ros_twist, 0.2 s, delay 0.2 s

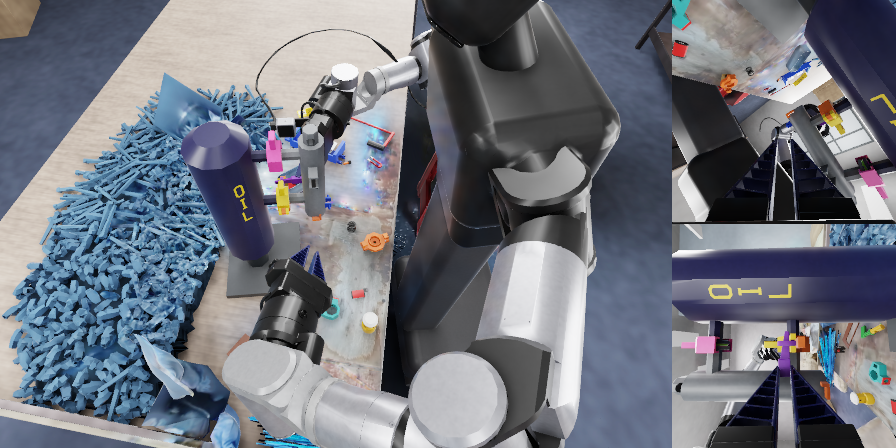R 331 -35 276, 45 89 3, 2 2 -100, 15. L 308 136 257, -16 -88 -44, 77 -39 51, 19. Camera 278 469 887, -3 -53 -85, -100 5 0

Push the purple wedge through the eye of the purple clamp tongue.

right_twist: {linear: {x: 0.005, y: 0.002, z: 0.002}, angular: {x: 0.00, y: 0.00, z: 0.00}}
right_gripper: {position: 0.000}
left_twist: {linear: {x: 0.000, y: 0.000, z: 0.000}, angular: {x: 0.00, y: 0.00, z: 0.00}}
left_gripper: {position: 0.019}
